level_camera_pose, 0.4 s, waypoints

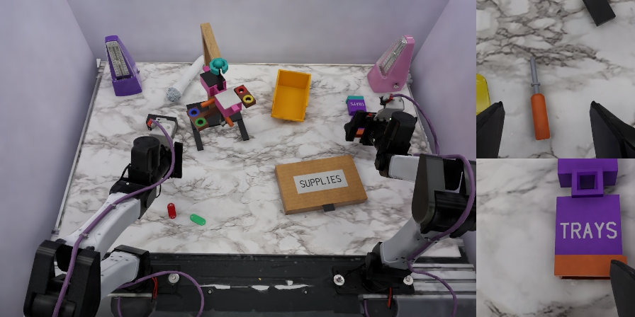R 390 861 614, -9 38 92, 99 14 4, 84. L -178 845 487, 17 52 84, 98 -2 -18, 53. Camera 936, 1 87 50, 100 -1 0
R597715403491538592599514504084 L455711372517552584598498482053

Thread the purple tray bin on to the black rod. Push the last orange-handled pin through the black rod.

R602714408497529596600504502084 L454713371507552585600500492053
